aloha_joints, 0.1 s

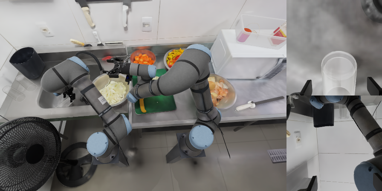R joints -39 -121 -112 53 117 180, 451 250 317, 22 98 -1, -98 22 0, 88. L joints -50 -148 -85 -46 124 73, 498 713 -157, -46 35 -82, -60 -80 0, 88. Camera -169 39 978, 51 -2 -86, -6 -100 -1
[-0.880, -2.591, -1.479, -0.804, 2.164, 1.277, 1.00, -0.685, -2.115, -1.955, 0.924, 2.037, 3.136, 1.00]

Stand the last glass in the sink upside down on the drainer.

[-0.856, -2.628, -1.493, -0.739, 2.168, 1.304, 1.00, -0.685, -2.115, -1.955, 0.924, 2.037, 3.136, 1.00]
